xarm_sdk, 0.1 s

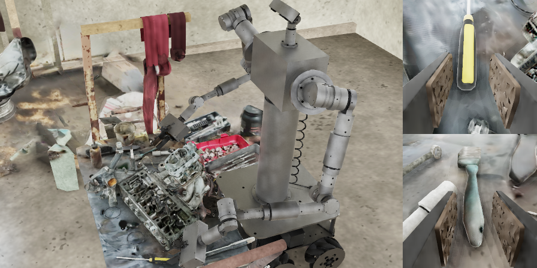R 452 -283 29, 82 26 -50, 29 -96 -1, 30. L 589 408 36, 56 -41 -72, -42 -89 18, 30. Camera 869 1469 1317, -29 -77 -56, -94 35 0
right.set_servo_cartesian([451.9, -283.2, 29.1, -179.3, -59.8, 16.5])
right.set_gripper_position(322)
left.set_servo_cartesian([589.4, 407.5, 35.8, 166.1, -42.1, -15.9])
left.set_gripper_position(326)

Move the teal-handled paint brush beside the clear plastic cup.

right.set_servo_cartesian([457.7, -281.5, 21.0, -179.6, -59.6, 16.8])
right.set_gripper_position(300)
left.set_servo_cartesian([567.6, 409.5, 65.1, 167.6, -40.8, -16.3])
left.set_gripper_position(311)
